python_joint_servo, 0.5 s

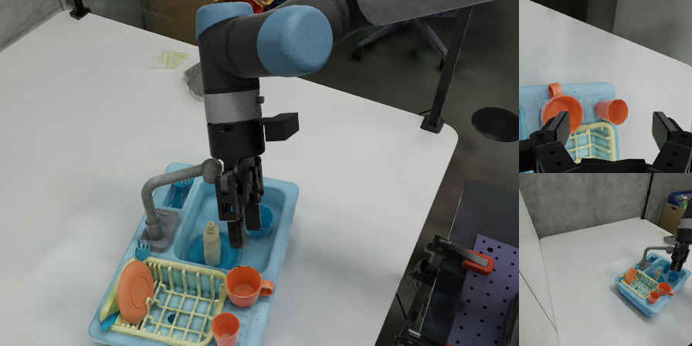R joints -196 -76 110 -94 -69 144, 448 99 271, -34 47 -82, -14 83 53, 68. Camera 215 508 887, 31 -61 -73, -89 -46 0
arm.servo_j([-3.426, -1.331, 1.916, -1.644, -1.212, 2.522])
arm.gripper.move(0.068)

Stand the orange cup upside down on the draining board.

arm.servo_j([-3.693, -1.163, 2.174, -1.111, -0.547, 2.323])
